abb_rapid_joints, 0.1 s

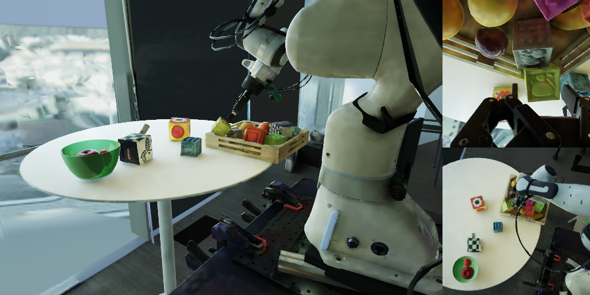R joints -71 26 29 -121 40 146 -108, 506 -350 116, 50 29 -82, -51 86 -1, 62. Camera -82 476 325, 58 -75 -31, -79 -61 0
MoveAbsJ [-71.2,25.7,29.3,-120.9,40.4,146.2,-107.8], vmax, fine, tool0;
g_MoveTo 62.0;

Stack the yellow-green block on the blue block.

MoveAbsJ [-74.3,26.0,32.3,-122.2,43.1,146.2,-116.8], vmax, fine, tool0;
